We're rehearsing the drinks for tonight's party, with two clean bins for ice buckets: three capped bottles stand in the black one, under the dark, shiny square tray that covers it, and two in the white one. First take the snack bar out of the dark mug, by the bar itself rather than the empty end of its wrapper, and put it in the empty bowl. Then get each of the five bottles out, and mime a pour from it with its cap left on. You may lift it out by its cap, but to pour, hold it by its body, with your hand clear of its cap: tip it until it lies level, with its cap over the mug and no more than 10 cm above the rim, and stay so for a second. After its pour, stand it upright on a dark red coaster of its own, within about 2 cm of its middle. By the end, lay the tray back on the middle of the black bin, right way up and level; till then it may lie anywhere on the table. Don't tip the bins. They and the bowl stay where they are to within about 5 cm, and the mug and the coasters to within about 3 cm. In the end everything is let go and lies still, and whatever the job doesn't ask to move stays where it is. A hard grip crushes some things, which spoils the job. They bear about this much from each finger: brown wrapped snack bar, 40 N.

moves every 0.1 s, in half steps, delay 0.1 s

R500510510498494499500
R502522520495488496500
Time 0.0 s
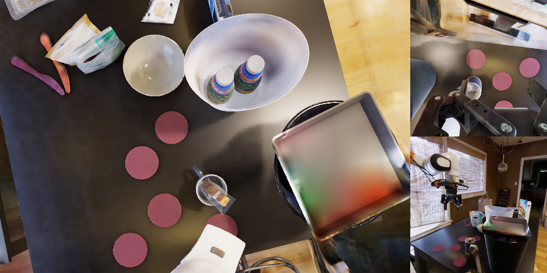C585 R509698204511599488406506467085e501613095

R506548545492474491500
R509570570485462486500
R513596597479448481500
R513612617473438479500
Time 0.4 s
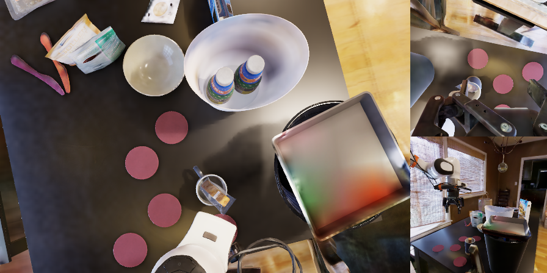C585 R510707210517597485412508453085e501611106

R513620632468434480500
R515624641463432479500
R514616635464438482500
R513606629465444483500
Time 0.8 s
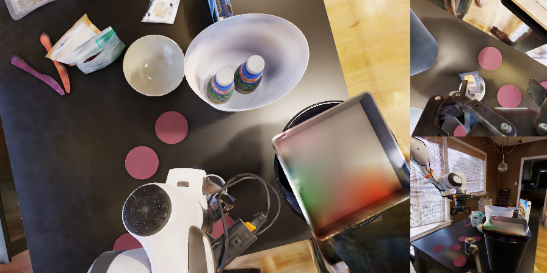C585 R512725225533592478432507427085e499610132

R510580607474458488500
R508556587480468490500
R506526561489478494500
R504504541495486496500
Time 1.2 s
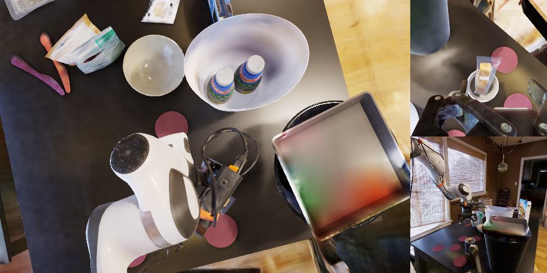C585 R513738237542587474446500416085e496614152

R503490525498492499500
R502486517498494499500
R503486512
R503488510
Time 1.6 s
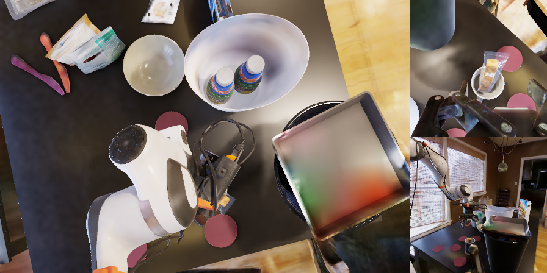C585 R513738239542587474448500414085e496616155

R502490507
R503492502
hold
hold
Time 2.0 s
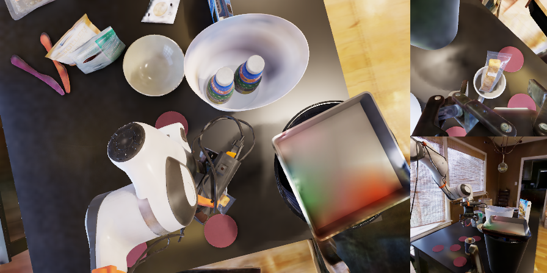C585 R513736240543587475450500414085e496616155

hold
hold
hold
hold
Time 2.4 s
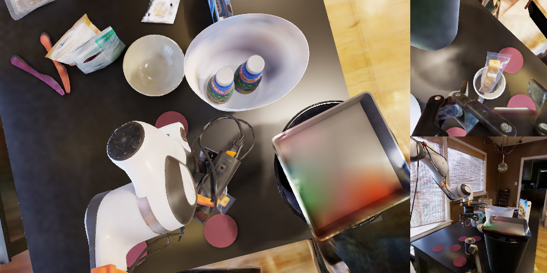C585 R513736240543586474450499414085e495616156

hold
hold
R505518494502508501485
R511536489503516502485
R524572478505526504488
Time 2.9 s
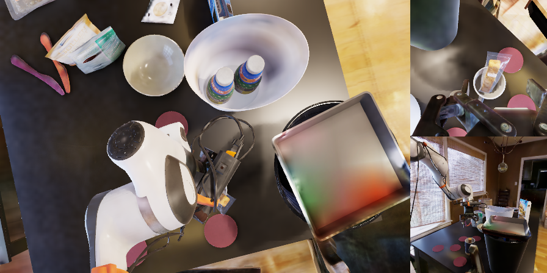C585 R514737239543586473449499414072e496616157

R533604470505532506500
R535614469507528508500
R530610468507522508500
R518584474508516506500
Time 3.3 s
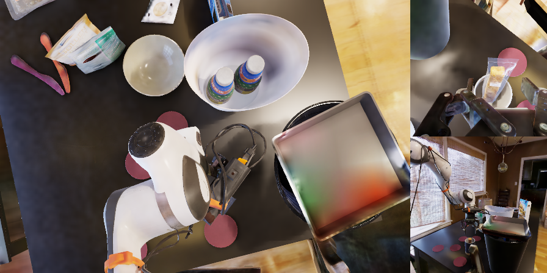C585 R520751236540586468440499420070e497619162

R508558481508512506500
R500532487509508505500
R498516493509508505500
R496508495509506505500
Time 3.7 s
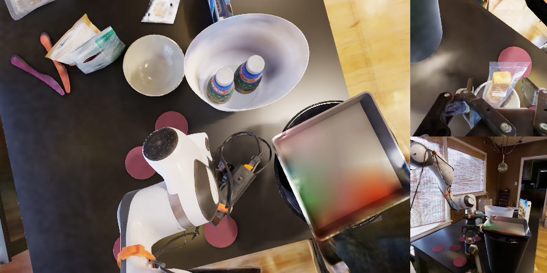C585 R521757234539586467438498421070e498621165

R496508495509506505500
R496508495509506505460
R498508493509506505460
R499504492506506505460
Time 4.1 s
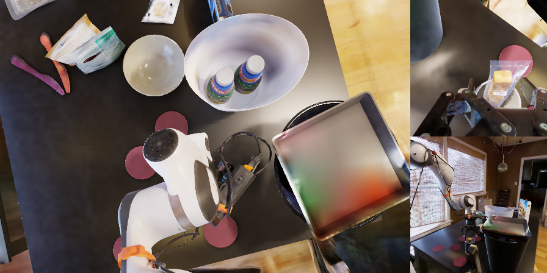C585 R521758234538587469438499422056e498621165

R499500492505506504460
R496496495503504502460
R495494496502502501463
R496496499500500500472
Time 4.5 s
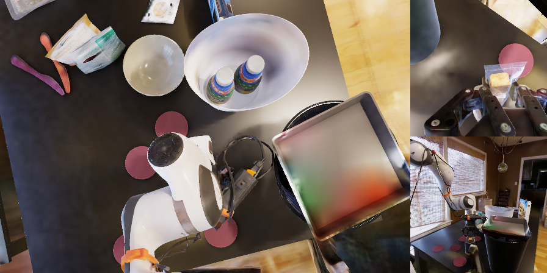C585 R521758233536588470436500423029e498620164

R496498499500500500472
R497500500500500500472
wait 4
R501492498
R505482496
R513454490
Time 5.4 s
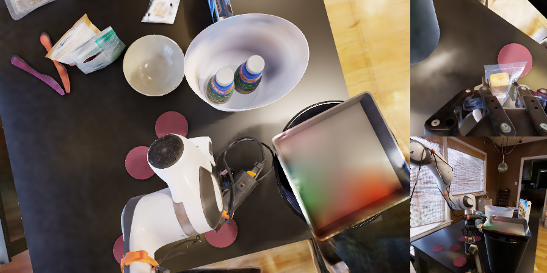C585 R521757233536588470436500423029e498619162

R519426482
R526386477
R527354475
R512352491500504500490
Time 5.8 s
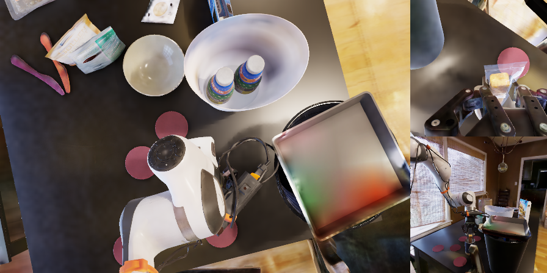C585 R523746232537588471435502424028e499616156

R494362511504510501490
R469406549513520500490
R446448582518530499490
R423494615525542497490
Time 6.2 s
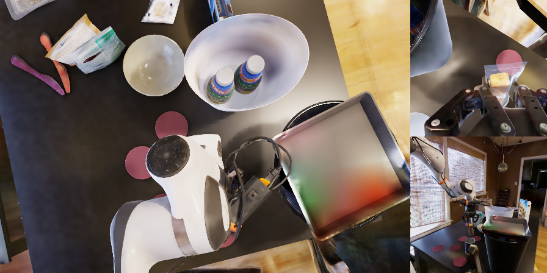C585 R520729237533591477429508430028e498613148

R410526638528550497490
R405550657531554499490
R404562669533556500490
R406566673533558503490
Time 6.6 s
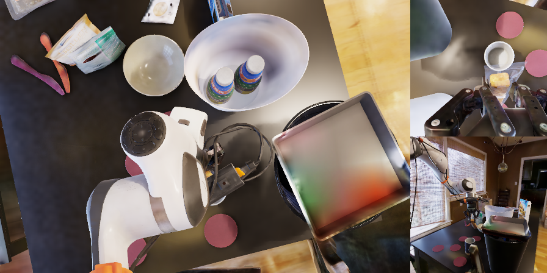C585 R505731255528595486413518454028e496617157

R406564675533560503490
R406562675533560506490
R405560677532562507490
R405562677531562509490
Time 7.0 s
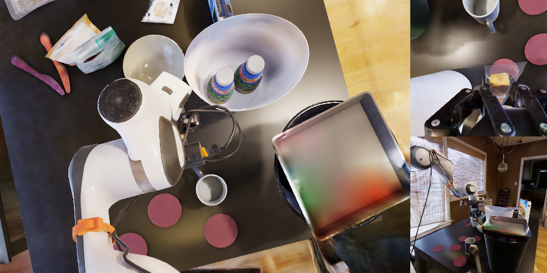C585 R490739278521598497403520487028e491626171

R406562675533562510490
R416578663531560512490
R427594649530560513490
R449614617527556514490
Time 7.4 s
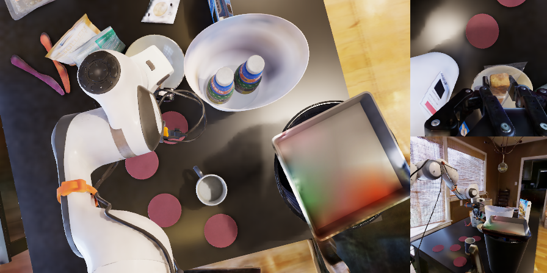C585 R476747299514599509403512521028e487637183

R467630591526552512490
R486624560518542509490
R498612539515532507490
R503576525508520503490
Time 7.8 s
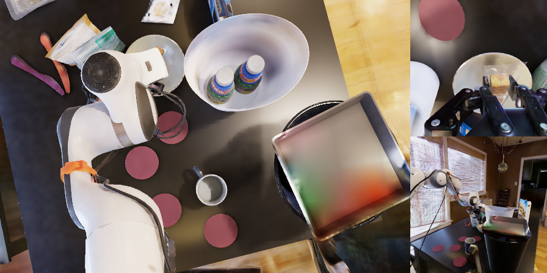C585 R471764309510598517410501544028e484648190

R504548518504512501490
R503526515
R502514514
R503514512
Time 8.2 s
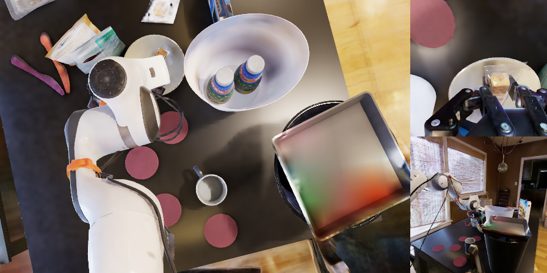C585 R471768310509598519413498549028e483651192

R503514510
R504516508
R504516508
R504516508
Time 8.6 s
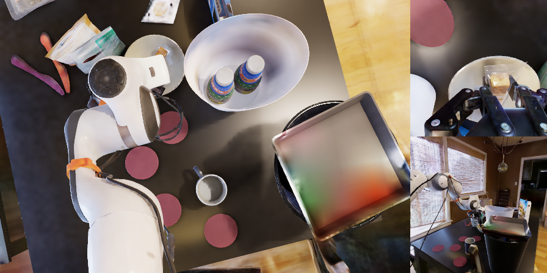C585 R471768310509598519413499549028e483652192

R502514507
R501508506
hold
hold
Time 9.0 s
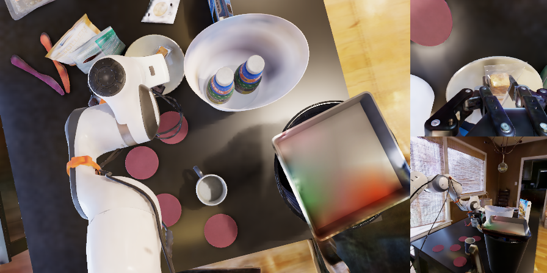C585 R471770311510598520413499549028e482653193

R502498497
R502498494
R502500494
R502500494
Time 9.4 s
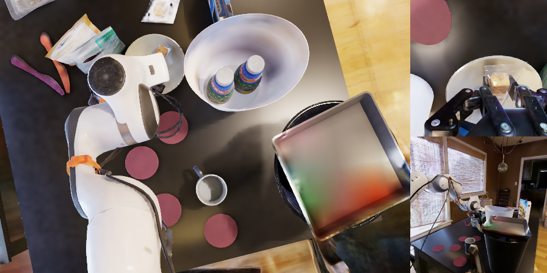C585 R471770311510598519413499549028e482654193

R501498496
hold
hold
hold
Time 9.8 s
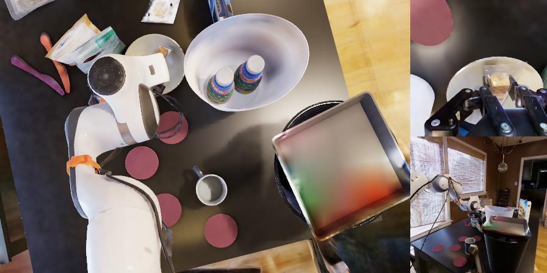C585 R472770311510598519413500549028e482654193

R500498497500498500524
R500498497500498500524
R500498497500498500524
R500498497500498500517
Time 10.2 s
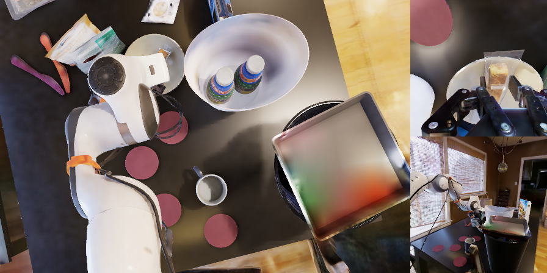C585 R472770311510598519413500549045e482654193

R500498497500498500507
hold
hold
hold
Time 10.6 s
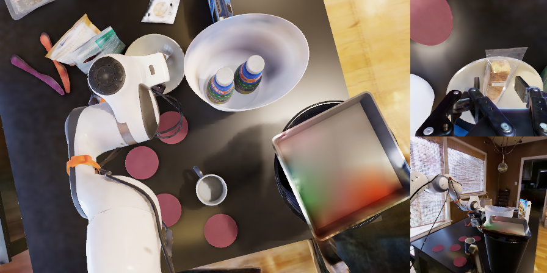C585 R472770311510598519413500548053e482653193

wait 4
R499488494
R499476494
R501448486
R503426477498498499500
R519404449496492495500
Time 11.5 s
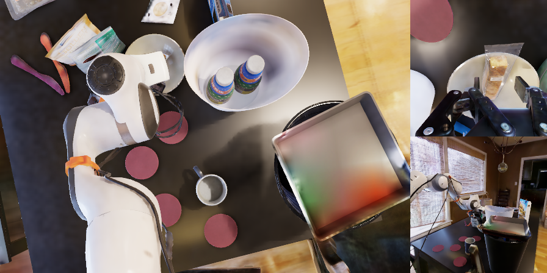C585 R472765311510597520412499548053e483649191

R534392427493486492500
R560392394493478487500
R582396369492472484500
R600404349492466481500
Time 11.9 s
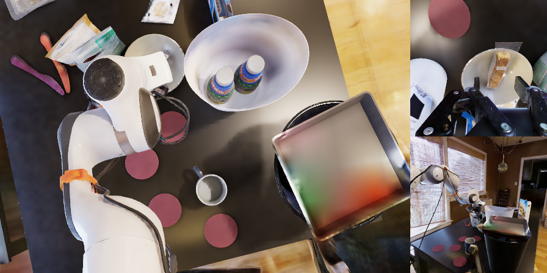C585 R477749302512598519408503540053e486636181

R605408339490464480500
R608410336490462480500
R605410336492462481500
R604408340492462481477
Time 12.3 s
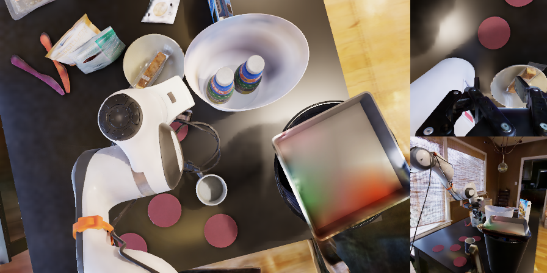C585 R492736281517597516403514522053e492621164

R605404346492462481477
R610398362491462483480
R616394377491462483490
R627388399491462483500
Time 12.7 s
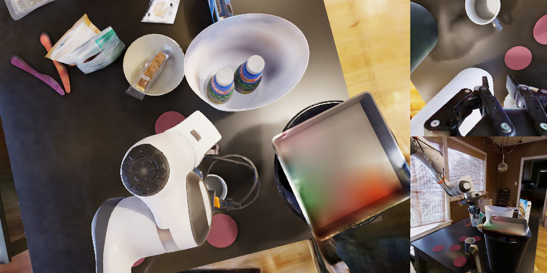C585 R505724263522597514402521505030e498612145

R635382415492462481500
R639380429492462481500
R642378438490462480500
R634386445492466481500
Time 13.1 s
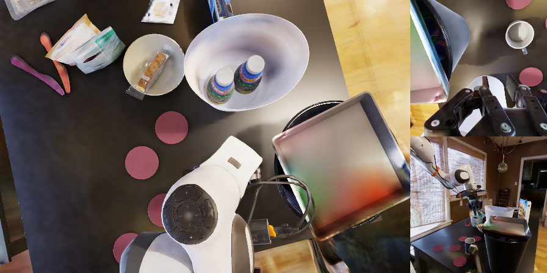C585 R527705248526596513406528482029e503609125

R625392453492468481500
R603412466492474484500
R583426478494480485500
R556448496497488488500
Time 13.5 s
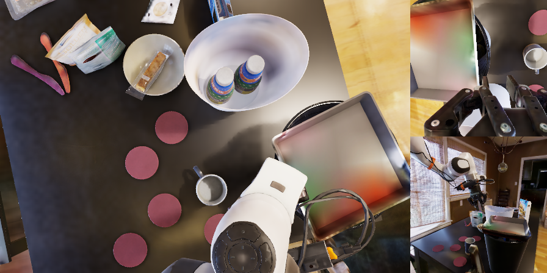C585 R542693240529595513411532467029e506609115

R538466507499494489500
R527478514500498490500
R523482516499500492500
R523482516501502493500
